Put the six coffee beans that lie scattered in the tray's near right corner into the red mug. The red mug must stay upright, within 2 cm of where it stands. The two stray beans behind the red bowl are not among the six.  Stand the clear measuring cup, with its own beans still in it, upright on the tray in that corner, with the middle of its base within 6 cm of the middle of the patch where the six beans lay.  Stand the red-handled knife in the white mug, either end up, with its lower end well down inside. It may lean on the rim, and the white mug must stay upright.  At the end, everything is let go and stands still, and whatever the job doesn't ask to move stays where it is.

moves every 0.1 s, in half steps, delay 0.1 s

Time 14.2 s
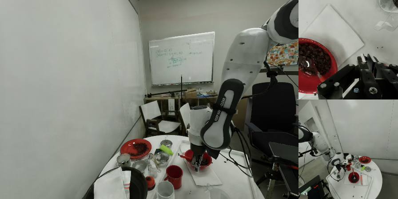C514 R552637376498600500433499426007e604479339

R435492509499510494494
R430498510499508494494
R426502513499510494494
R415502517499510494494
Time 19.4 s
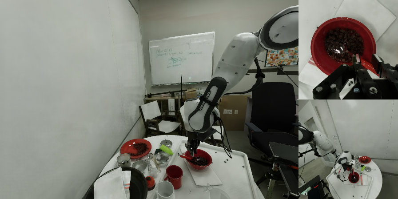C514 R560635404503600500419503442025e607483348

R581494534500504508500
R570492527501502506500
R569496529501502506500
R569500529501504506500
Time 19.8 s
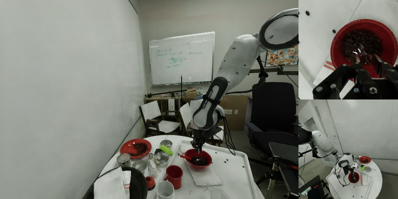C514 R571637410503600499416502445025e611483352

R576504535502504509500
R566504528502502509500
R567512531503502507500
R567520533503504507500
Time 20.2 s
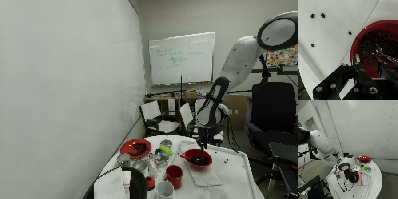C514 R581638416503600499415502448025e615483356

R568528535503504507500
R557526530503504507500
R558528533503504507500
R557530539503504507500
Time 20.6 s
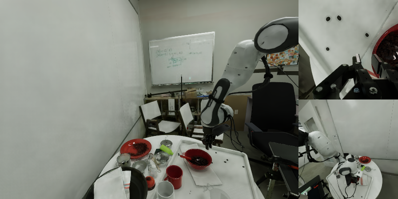C514 R592641422503600498413502452025e619485361

R562532546503504507500
R550530541505502507500
R550538543504502509500
R547544541504504509500
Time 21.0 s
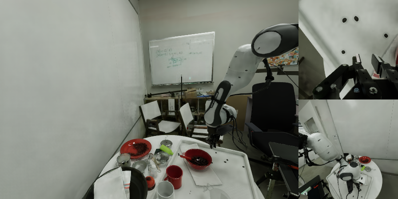C514 R602645427504600498411502455025e622488366

R545548540502504509500
R539546537505502507500
R522548529505500507500
R506546520505498507500
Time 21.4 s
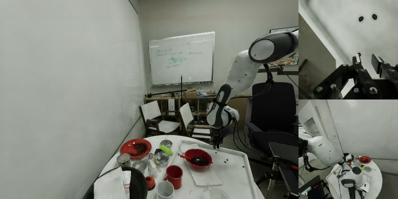C514 R611651432503600498409502458025e626493371

R496544511505498507500
R490538510505498507500
R492532509505498507500
R494526511505498507500
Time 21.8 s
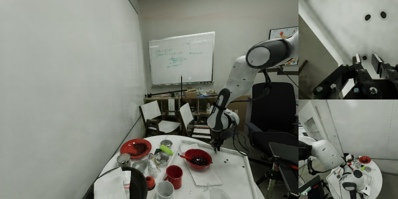C514 R612657433503600498409502458025e626498373

R494520509505498507500
R494518509505498507500
R492514509505498507500
R492512507505498507500
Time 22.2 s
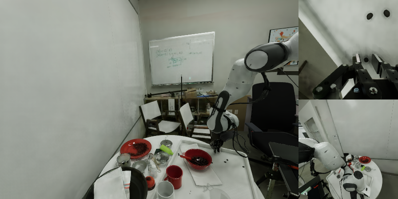C514 R612660434503600498409502458025e626500374

R492512507505498507500
R492512507505498507500
R492508507505498507500
R493508505505498507500
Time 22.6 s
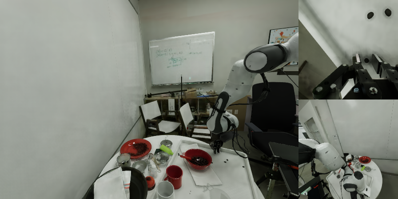C514 R612661434504600498409502458025e625502375

R493508505505498507500
R493508505505498507500
R493508505505498507500
R500500500500500500500
hold
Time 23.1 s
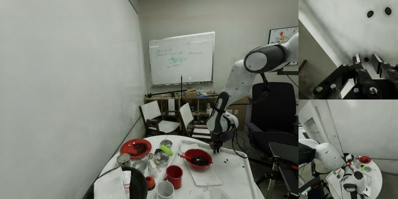C514 R612661434503600498409502458025e625502375

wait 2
R500498500500500500476
R500498498500500500476
R500498498500500500478
R502498498500500500487
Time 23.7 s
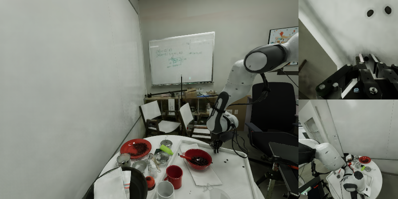C514 R612661434503600498409502458013e625502375

R502498498500500500493
R502498498500500500494
R500490498500500500493
R500482498
R501458496
R499434494
R493424468
R485420435
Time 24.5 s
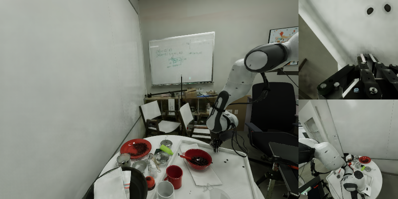C514 R611658436502600499409502458007e625500374

R480426410
R475438395
R475450388500500500493
R475458388
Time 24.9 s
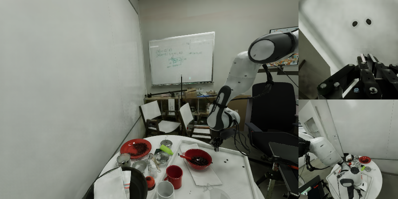C514 R607652426503600498410502457007e624492369

R483466415
R481466418
R474464419503500503493
R466464409
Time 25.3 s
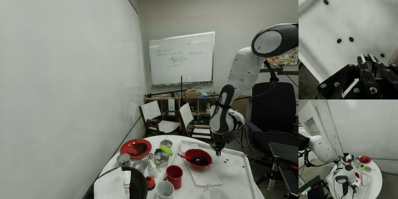C514 R604650414503600497410502456007e621487364

R473466427
R465464425
R458464428
R450464420
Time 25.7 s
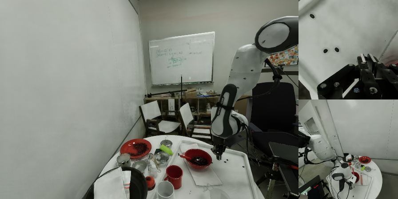C514 R598648404503600497411502455007e618484360

R460466436
R456466437503500503493
R449466440
R440464436
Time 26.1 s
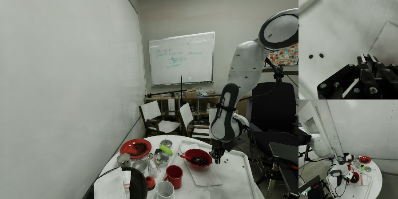C514 R591646394503600498411501455007e614482354

R452468449
R446468448
R441468451502500502493
R433466449
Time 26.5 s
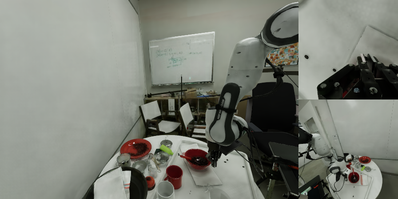C514 R582645387502600498411501454007e610481349

R449470461
R440470463
R433470467
R421470469500502500493
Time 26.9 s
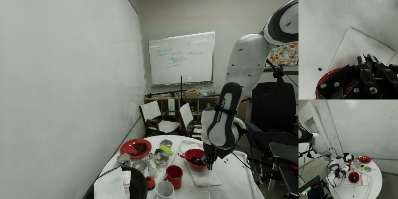C514 R572643381501600499412501453007e606480343

R438472476
R433474480
R430476485
R419476489498500500493
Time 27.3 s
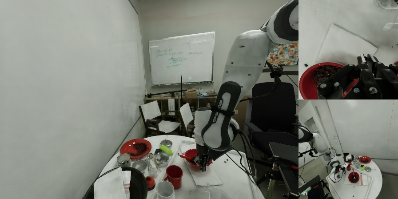C514 R561640378500600500412500453007e603480338

R436482493
R431486500
R427492505
R414494510
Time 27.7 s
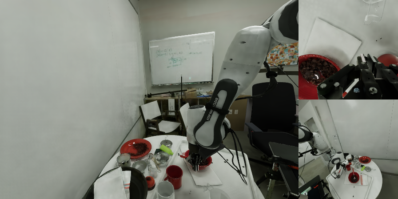C514 R550637376499600499412499452007e601480335

R433498508
R428500511
R426500513503498497493
R413498516
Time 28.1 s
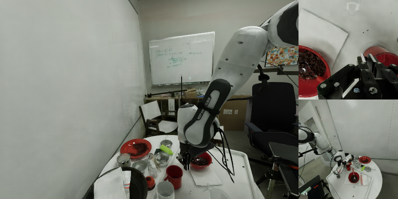C514 R539636377499600499412498453007e598483333

R432498514
R446526513
R463548512
R471560512
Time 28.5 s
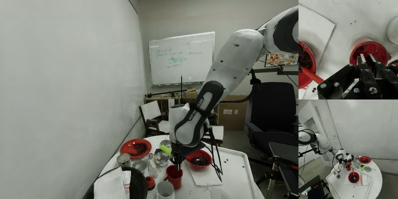C514 R528636378498600499412498452007e595488332

R475560511
R478546508
R480536506
R485528503
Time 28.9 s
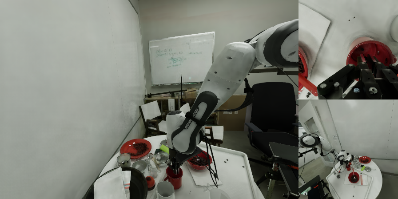C514 R526644379499600499412499452007e591495334

R489524502
R492522500
R492520500
R492520500
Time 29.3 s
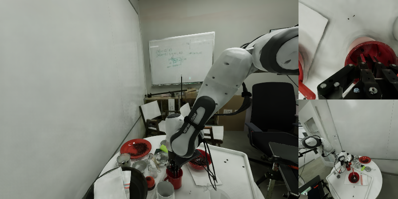C514 R525648379500600500412500452007e590499334

R492520500
R492516500
R491510502
R491506502
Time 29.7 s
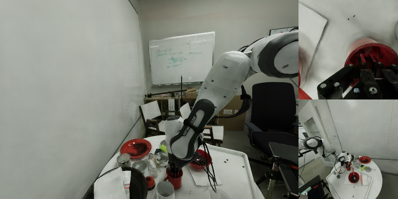C514 R525650379501600499412500452007e589501334

R491502502
R493500503
R494500501
R496500501
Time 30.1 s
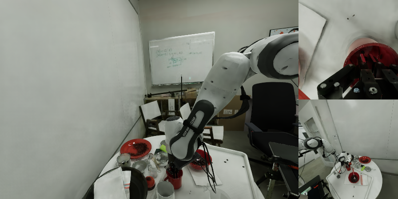C514 R525651379501600500412500452007e589501334

hold
hold
hold
hold
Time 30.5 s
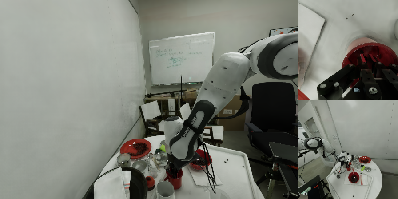C514 R524651379501600500412501452007e589502334

hold
hold
hold
hold
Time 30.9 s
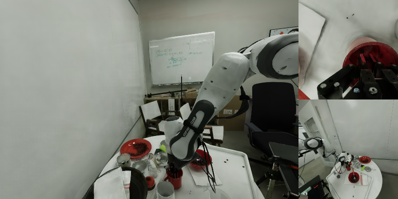C514 R525651379501600500412500452007e589502335

R498498500500498500518
R500496500500498500518
R500468500500498500518
R500440500500500500509
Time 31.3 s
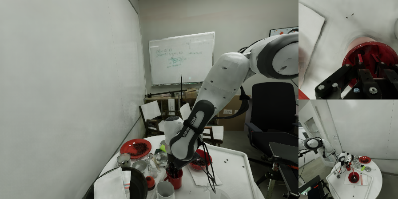C514 R524651379500600500412500452020e589501335

R525406507
R554378516
R592394520498502498500
R617420519495502495500
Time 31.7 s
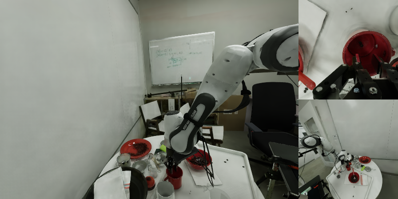C514 R523644382498600502412499452025e591497334

R630448515495502495500
R611468507495500495500
R607476508
R602476509498500500500
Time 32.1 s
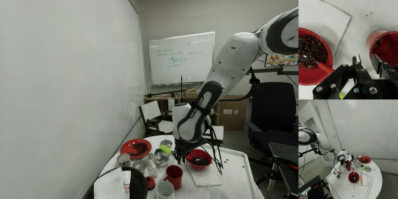C514 R536636387500600501411500455025e597487337

R606474512
R592474509
R594474510498500502500
R594476510
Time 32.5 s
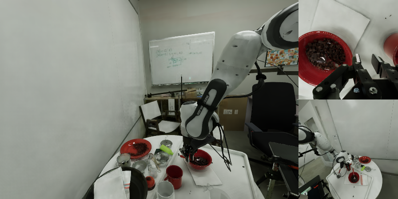C514 R550636392501600501410501456025e602483340

R602478511498502502500
R587480506
R587484506
R589486507497502503500
